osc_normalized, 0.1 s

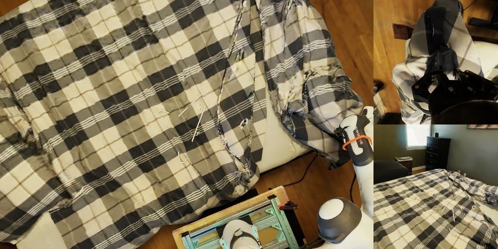R 280 -650 112, 1 0 -100, -15 99 0, 28. Camera 536 47 1192, 4 -2 -100, -38 -93 0

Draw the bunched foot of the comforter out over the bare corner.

[-0.004, -0.019, 0.000, 0.000, -0.001, 0.006, 1.00]
